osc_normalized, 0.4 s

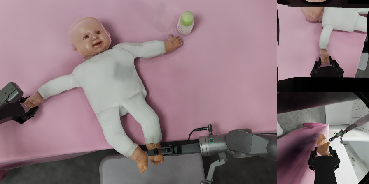R 197 3 32, 2 97 -24, 6 24 97, 52. L 393 356 31, 33 -55 -77, -85 -53 2, 33. Camera 185 51 1018, 20 -3 -98, -13 -99 0

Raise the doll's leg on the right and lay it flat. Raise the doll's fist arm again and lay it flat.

[0.008, 0.002, -0.069, 0.040, -0.096, -0.002, -0.25, 0.003, -0.002, -0.059, -0.008, 0.030, -0.008, 0.21]
